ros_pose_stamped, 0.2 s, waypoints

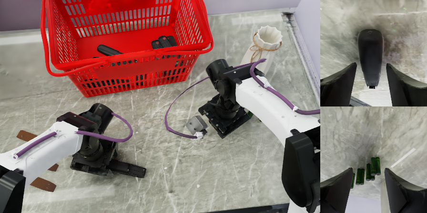R 377 -205 62, 1 1 -100, 82 58 2, 54. L 249 145 21, -1 0 -100, 97 -25 -1, 55. Camera 14 0 870, 44 0 -90, -1 -100 0
right_pose: {position: {x: 0.3774, y: -0.2047, z: 0.0621}, orientation: {x: 0.460, y: 0.888, z: 0.009, w: 0.003}}
right_gripper: {position: 0.0542}
left_pose: {position: {x: 0.2486, y: 0.1452, z: 0.0211}, orientation: {x: -0.790, y: -0.614, z: 0.003, w: 0.004}}
left_gripper: {position: 0.0547}

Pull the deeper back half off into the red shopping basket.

right_pose: {position: {x: 0.3427, y: -0.1611, z: 0.1004}, orientation: {x: 0.534, y: 0.836, z: 0.121, w: 0.014}}
right_gripper: {position: 0.0537}
left_pose: {position: {x: 0.2513, y: 0.1437, z: 0.0262}, orientation: {x: -0.791, y: -0.612, z: 0.001, w: -0.003}}
left_gripper: {position: 0.0544}
